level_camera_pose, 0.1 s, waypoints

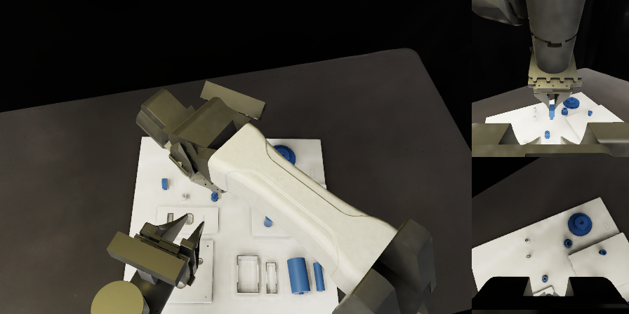R -15 624 278, 19 87 46, 92 1 -39, 9. L -54 616 194, 40 10 91, 92 -1 -40, 27. Camera 744, 2 89 46, 100 -3 0
R496656320519587546592501461009 L486654299540510591592499460027

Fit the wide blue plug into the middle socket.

R497656319522586546591499459000 L487656299540512591592500460027
